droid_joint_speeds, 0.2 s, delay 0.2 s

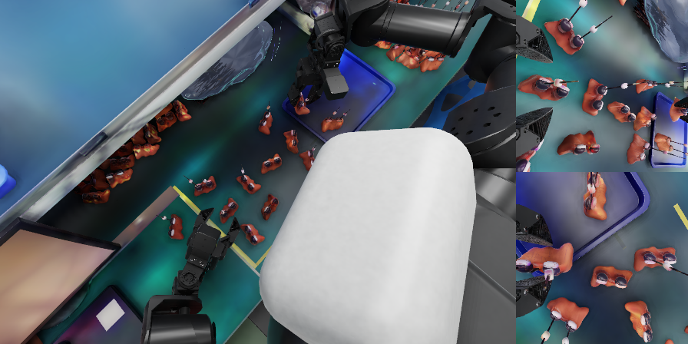R joints -28 -70 39 -93 23 -42 70, 359 -357 81, -1 18 -98, 54 83 14, 39. L joints 14 49 -28 -136 8 39 -25, 293 52 65, 32 -68 -66, -93 -35 -10, 59. Camera 158 52 860, 18 -19 -96, -73 -69 0

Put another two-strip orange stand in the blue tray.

[0.00, 0.02, 0.00, 0.22, 0.12, -0.19, -0.14, 0.76, 0.00, 0.00, 0.00, 0.00, 0.00, 0.00, 0.00, 0.36]
